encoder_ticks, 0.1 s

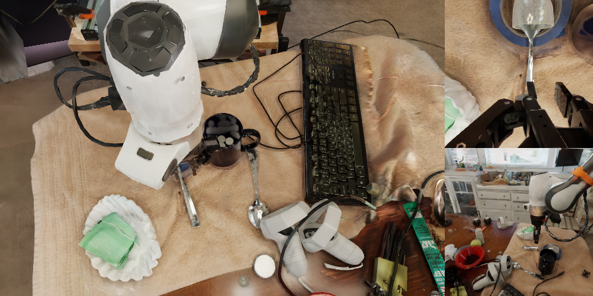R joints -1 19 9 -123 -6 140 -8, 552 78 103, -3 0 -100, -32 95 1, 28. Camera 777 145 641, -45 0 -89, 0 100 1
2036,2263,2150,645,1980,3637,1960,28

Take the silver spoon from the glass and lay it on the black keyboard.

2036,2270,2145,654,1966,3642,1955,28
